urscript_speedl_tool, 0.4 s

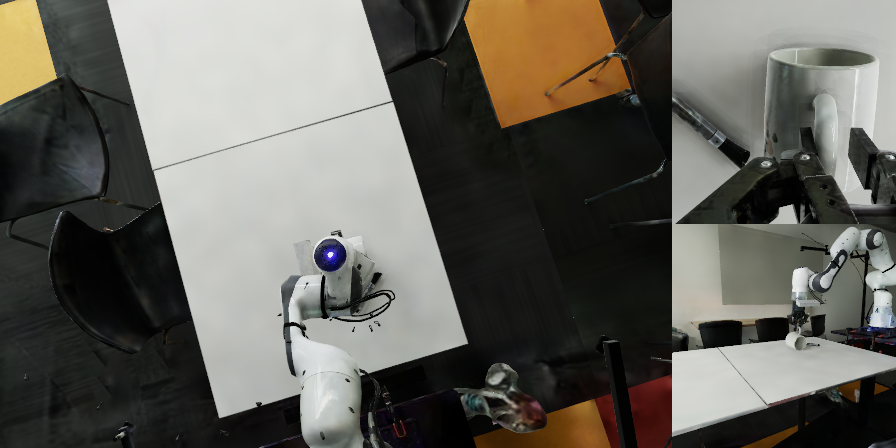R 20 1436 32, 10 100 1, -24 1 97, 28. Camera 1557, 0 100 8, 100 0 0

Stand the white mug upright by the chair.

speedl(in_tool([0.000, 0.000, -0.015, 0.01, -0.64, 0.00]), a=5)
rq_move(173)
